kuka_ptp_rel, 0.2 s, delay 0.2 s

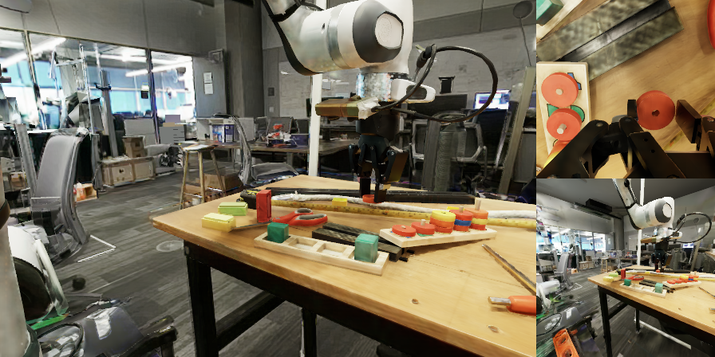R joints 6 16 -5 -115 3 129 19, 587 19 71, -5 1 -100, 34 94 -1, 35. Camera 61 -302 233, 63 75 -21, 76 -65 -3

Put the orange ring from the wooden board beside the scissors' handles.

PTP_REL {A1 0.52, A2 0.78, A3 0.21, A4 -0.26, A5 -0.09, A6 1.06, A7 0.66}
GRIP(0.0)
